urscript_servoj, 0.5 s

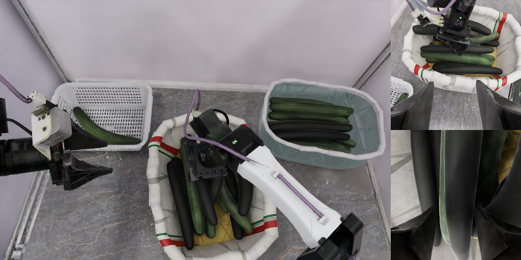R joints 38 117 114 -66 -7 28, 325 4 176, 21 33 -92, 24 -93 -28, 47. L joints 6 88 118 -89 68 56, 279 190 414, 29 -90 -32, -95 -31 2, 53. Camera 70 20 888, 49 -1 -87, 0 -100 1
servoj([0.6669, 2.0366, 1.9908, -1.1434, -0.1213, 0.4856]) # right
rq_move(115) # right
servoj([0.1069, 1.5395, 2.0680, -1.5517, 1.1842, 0.9815]) # left
rq_move(98) # left

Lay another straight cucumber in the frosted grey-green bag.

servoj([0.6745, 2.0754, 1.9791, -1.1325, -0.1058, 0.4855]) # right
rq_move(114) # right
